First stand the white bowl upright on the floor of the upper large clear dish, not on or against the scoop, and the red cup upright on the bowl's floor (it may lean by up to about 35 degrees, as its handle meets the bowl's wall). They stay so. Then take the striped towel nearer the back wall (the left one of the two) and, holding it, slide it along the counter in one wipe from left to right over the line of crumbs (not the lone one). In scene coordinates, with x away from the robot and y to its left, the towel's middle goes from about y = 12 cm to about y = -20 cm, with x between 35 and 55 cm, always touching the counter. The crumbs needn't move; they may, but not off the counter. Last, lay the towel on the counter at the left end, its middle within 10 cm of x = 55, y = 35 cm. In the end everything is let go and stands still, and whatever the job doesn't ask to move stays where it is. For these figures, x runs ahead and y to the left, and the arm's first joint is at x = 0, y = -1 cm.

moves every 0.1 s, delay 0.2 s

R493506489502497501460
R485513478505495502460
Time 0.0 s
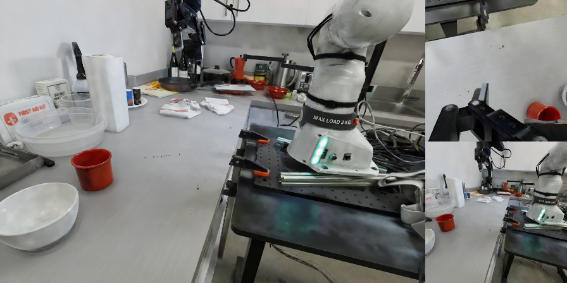C527 R484519388513592463453473416088e581409379

R478519467507492502460
R475523461508491502470
R474524460508492502481
R479518472507495502490
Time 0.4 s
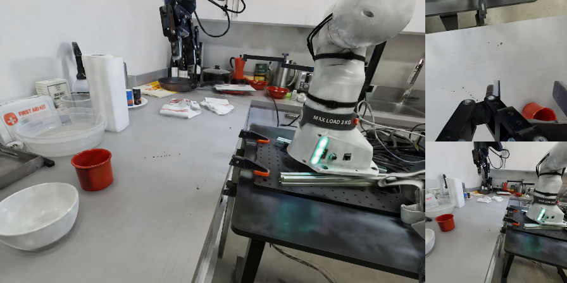C527 R480522380514594468460476411054e578409379

R479517474507495502500
R477517474508495502500
R473518470508494503500
R476515474507495502500
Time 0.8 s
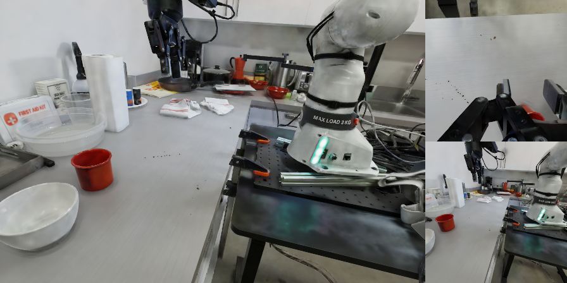C527 R474528371513596475468480407044e572409378

R475516473507495502500
R473517472508495503500
R470518468508494503500
R475515473507495502500
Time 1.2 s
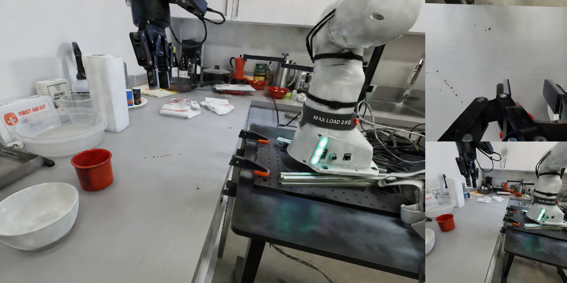C527 R469533362512598482475486404044e565409377

R474516471506495503500
R472517471507495503500
R469519467508494504500
R474516472506496503500
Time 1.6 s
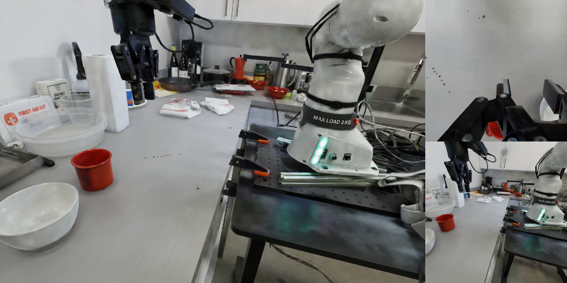C527 R463538353510599490482491402044e557411376

R473517469506496503500
R472518469506495504500
R469519466507494505500
R474516470505496504500
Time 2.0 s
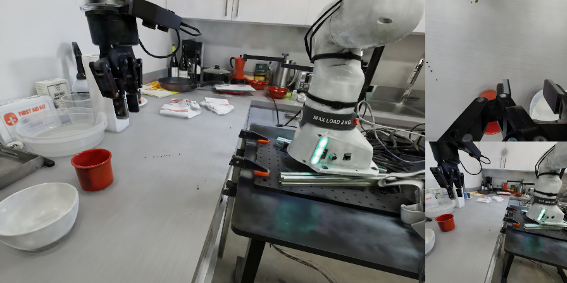C527 R457543345507600497489498401044e549413374

R473518468505496503500
R471518468506496504500
R468520464507495505500
R473517469505496504500
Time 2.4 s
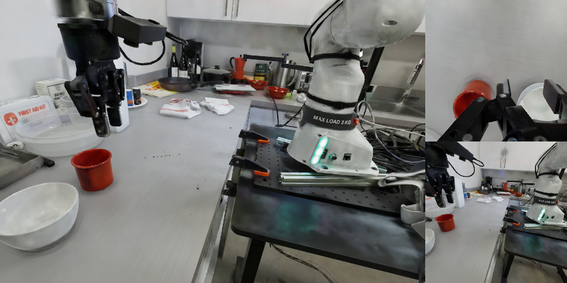C527 R451547336503600503495503400044e541416372

R473518468505496504500
R471519468505496505500
R467520466506495506500
R472517471505497505500
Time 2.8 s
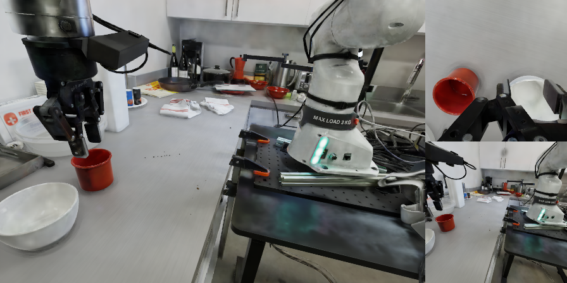C527 R445552327498600508501508400044e533421368

R471519470505497505500
R470519471505497506500
R470518471506496506500
R472518472505496505500
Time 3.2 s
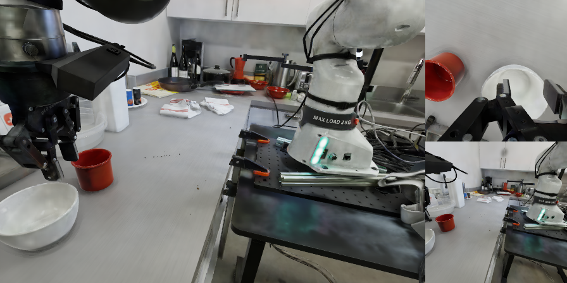C527 R439557318493599512506513401044e526426363

R478513480504498504500
R480511484504499504500
R482508488504500503500
R484507489504500503500
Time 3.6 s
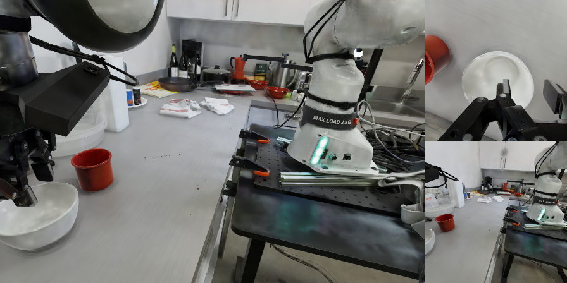C527 R434562310489598515510516402044e521431359

R486506490504500503500
R487505492504500503500
R488505494504500502500
R489504494504500502500
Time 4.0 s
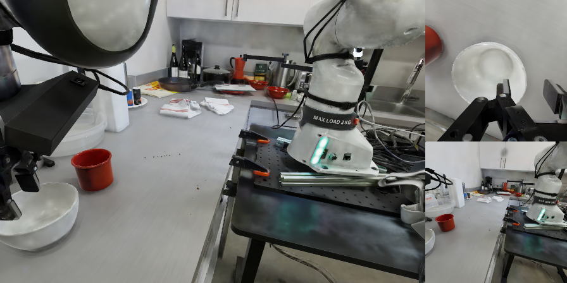C527 R431564307486598516512518402044e519434356

R489504495504500502500
R490503495504500502500
R492502498503501502500
R493501500503502501500
